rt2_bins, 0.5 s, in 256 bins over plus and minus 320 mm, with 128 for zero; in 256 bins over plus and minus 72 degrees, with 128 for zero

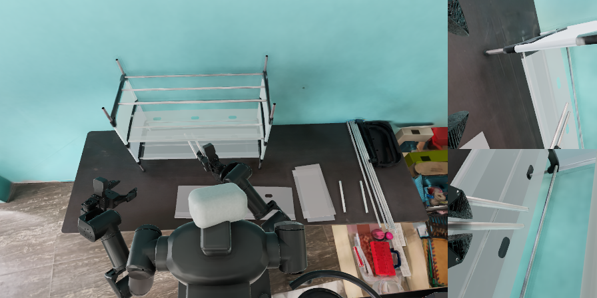R 559 90 141, 77 38 -51, 45 -89 0, 18. L 372 435 175, 73 -34 -59, -41 -91 2, 92. Camera -129 -34 1360, 50 0 -87, -3 -100 -2

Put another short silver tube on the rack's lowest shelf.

0 108 109 136 128 129 126 202 128 128 128 128 128 128 0
